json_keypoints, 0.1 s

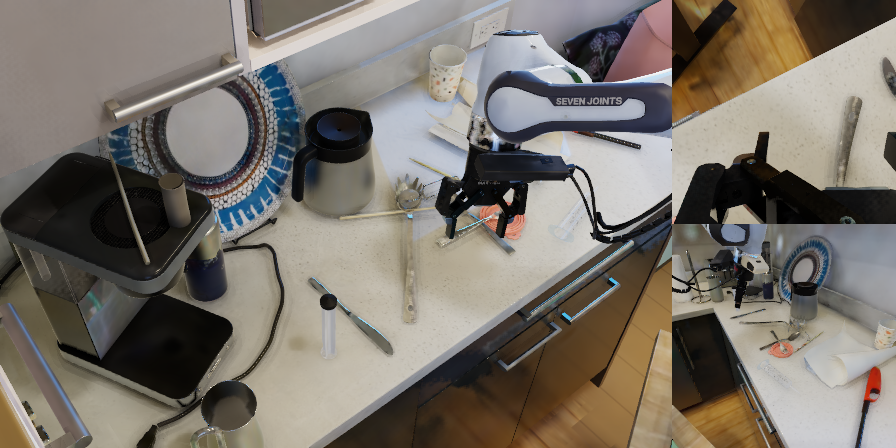R 506 -53 163, -7 35 -93, 78 60 17, 87. Camera 319 825 1100, 31 -61 -72, -89 -46 0
{"arm": {"points": [514.1, -94.9, 274.7, 464.0, -84.9, 153.6, 548.0, -21.0, 171.4]}}

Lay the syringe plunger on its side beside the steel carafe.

{"arm": {"points": [542.5, -78.0, 264.9, 486.6, -48.7, 149.7, 579.4, 1.7, 167.3]}}
